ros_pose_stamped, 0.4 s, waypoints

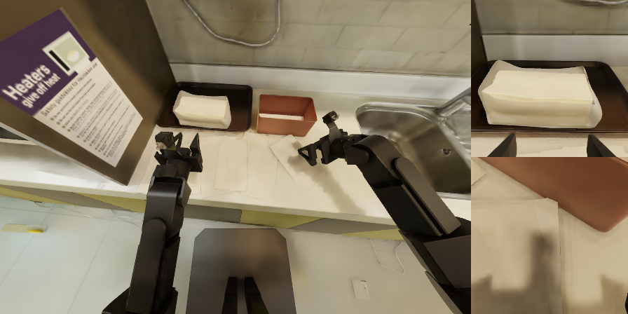R 509 -235 63, 58 32 -75, 48 -88 -1, 98. L 470 159 161, 99 -7 -9, -7 -100 0, 45. Base. Camera 216 26 493, 50 1 -87, 1 -100 0
right_pose: {position: {x: 0.5091, y: -0.2353, z: 0.0625}, orientation: {x: -0.906, y: -0.229, z: -0.345, w: 0.090}}
right_gripper: {position: 0.0983}
left_pose: {position: {x: 0.4702, y: 0.1589, z: 0.1608}, orientation: {x: 0.736, y: -0.026, z: 0.676, w: 0.025}}
left_gripper: {position: 0.0445}
base: {forward: 0.0000, left: 0.0000, turn_left: 0.000}

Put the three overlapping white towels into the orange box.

right_pose: {position: {x: 0.5097, y: -0.2362, z: 0.0185}, orientation: {x: -0.907, y: -0.227, z: -0.342, w: 0.092}}
right_gripper: {position: 0.0999}
left_pose: {position: {x: 0.4701, y: 0.1589, z: 0.1611}, orientation: {x: 0.736, y: -0.026, z: 0.676, w: 0.025}}
left_gripper: {position: 0.0450}
